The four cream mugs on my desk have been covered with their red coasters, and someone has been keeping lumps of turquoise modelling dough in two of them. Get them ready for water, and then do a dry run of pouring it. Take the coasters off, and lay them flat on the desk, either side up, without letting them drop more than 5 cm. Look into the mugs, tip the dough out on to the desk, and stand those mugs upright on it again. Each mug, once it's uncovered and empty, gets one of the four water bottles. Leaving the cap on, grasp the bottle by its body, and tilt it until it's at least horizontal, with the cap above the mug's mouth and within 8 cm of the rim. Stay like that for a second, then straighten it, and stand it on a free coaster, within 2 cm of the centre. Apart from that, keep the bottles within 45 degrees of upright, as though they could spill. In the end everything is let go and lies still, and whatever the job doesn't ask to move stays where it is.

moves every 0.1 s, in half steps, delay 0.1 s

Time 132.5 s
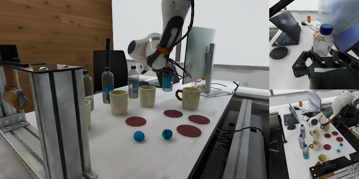C515 R556537496568547557565497424066e558443369

R456394364476514490490
R475434345473518495490
R491464334473518497490
R509500331475518503490
R521522331475518506490
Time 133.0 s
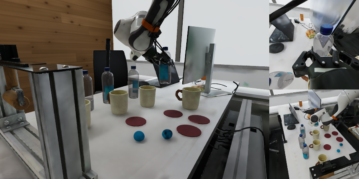C515 R547522469575553540555484418066e559429357

R532538336477520507490
R540546339479520508490
R548552346477520507490
R553558349473520505490
R569564361466520498490
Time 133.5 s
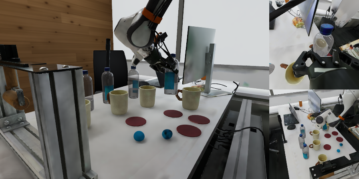C515 R552533441575562521546473415066e562422352

R582570374461518494490
R598572401449514487490
R608570422439508481490
R601548448428500479490
R588532466421492479490
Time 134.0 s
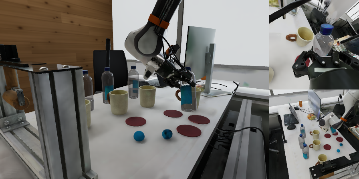C515 R569546421581559495536445425066e564422353

R565502484418484484490
R543478499418480488490
R527458510417476493490
R521448516415476496490
R519446519414476498490
